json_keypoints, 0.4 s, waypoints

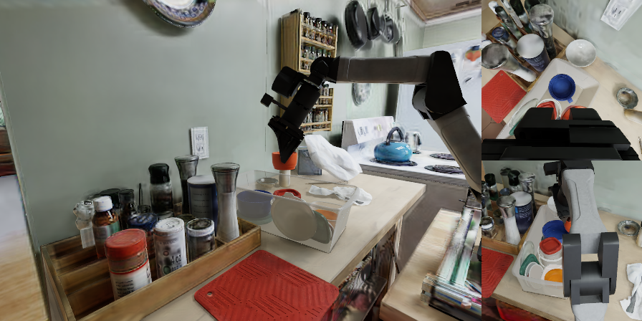R 429 246 179, 38 38 -84, 69 -73 -2, 4. Camera 23 757 312, 74 -64 -21, -65 -76 -2
{"arm": {"points": [383.9, 200.8, 280.1, 421.3, 254.7, 179.0, 437.6, 237.5, 178.6]}}

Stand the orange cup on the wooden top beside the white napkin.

{"arm": {"points": [321.2, 53.4, 296.8, 340.0, 118.9, 197.5, 358.2, 110.7, 197.5]}}
